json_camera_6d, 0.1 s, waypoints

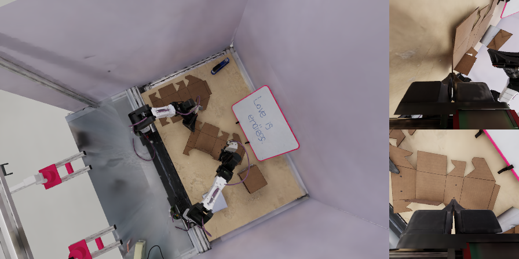R 180 137 1375, 3 -58 81, 97 22 12, 0. L -7 2 1433, 57 57 60, 63 17 -76, 2. Camera 1490, 0 -9 -100
{"right": {"position": [0.180, 0.137, 1.375], "rotation": [0.248, -0.783, -0.571, 0.969, 0.216, 0.124], "gripper": 0.000}, "left": {"position": [-0.007, 0.002, 1.433], "rotation": [0.532, -0.807, 0.257, 0.626, 0.170, -0.761], "gripper": 0.002}}

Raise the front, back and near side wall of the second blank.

{"right": {"position": [0.191, 0.110, 1.394], "rotation": [0.418, -0.744, -0.521, 0.908, 0.320, 0.271], "gripper": 0.000}, "left": {"position": [-0.007, 0.002, 1.434], "rotation": [0.529, -0.807, 0.262, 0.631, 0.168, -0.757], "gripper": 0.000}}
